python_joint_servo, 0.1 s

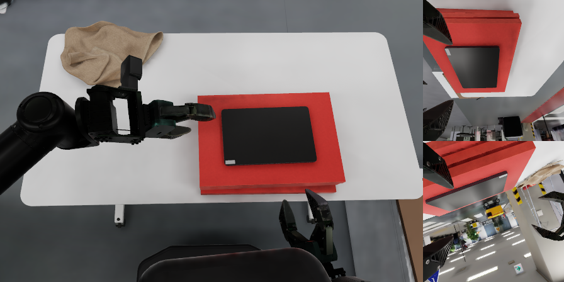R joints -1 -72 85 -145 13 49 -72, 262 -198 181, 98 15 -8, 13 -36 92, 85. L joints -49 52 -55 -106 149 38 38, 413 3 225, 14 -78 -61, 2 -61 79, 95. Camera 147 15 884, 33 -3 -95, -3 -100 2
right.servo_j([-0.026, -1.258, 1.490, -2.525, 0.223, 0.864, -1.253])
right.gripper.move(0.085)
left.servo_j([-0.848, 0.907, -0.959, -1.851, 2.602, 0.668, 0.656])
left.gripper.move(0.095)

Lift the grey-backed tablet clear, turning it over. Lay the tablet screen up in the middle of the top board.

finish()
